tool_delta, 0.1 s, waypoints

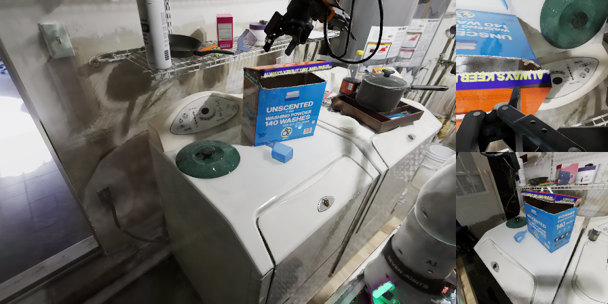R 150 177 776, -38 90 21, -83 -23 -50, 88. Camera 555, 1 58 81, 100 -1 0

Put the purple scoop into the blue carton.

R438491499506477527500
